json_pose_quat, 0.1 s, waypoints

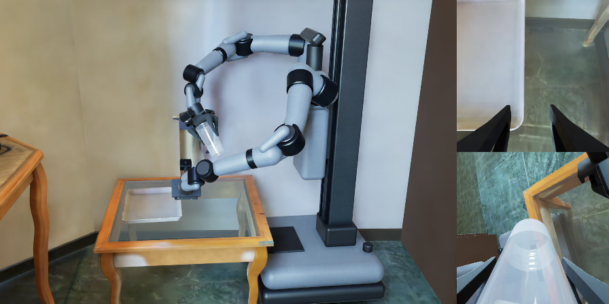R 377 60 300, -39 56 -73, 75 -27 -60, 61. L 474 125 99, 4 -71 -70, -100 -2 -4, 35. Camera 493 1797 880, -10 -93 -34, -99 11 0
{"right": {"position": [0.377, 0.060, 0.300], "rotation": [0.365, -0.797, -0.480, 0.023], "gripper": 0.061}, "left": {"position": [0.474, 0.125, 0.099], "rotation": [0.255, 0.653, -0.653, 0.287], "gripper": 0.035}}

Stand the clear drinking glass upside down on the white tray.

{"right": {"position": [0.379, 0.069, 0.300], "rotation": [0.398, -0.791, -0.464, 0.031], "gripper": 0.020}, "left": {"position": [0.466, 0.152, 0.118], "rotation": [0.252, 0.656, -0.647, 0.295], "gripper": 0.040}}
